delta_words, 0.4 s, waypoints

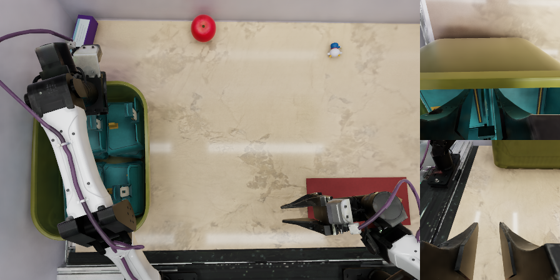R 215 710 -97, -99 8 -12, -11 2 99, 30. L -257 747 173, -1 96 28, 100 -1 5, 22. Camera 870, 4 99 12, 100 -4 0

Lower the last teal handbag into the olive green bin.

R right 0 tipaway 0 close 1 L left 1 up 96 near 14 tipaway 10 tipleft 3 close 1
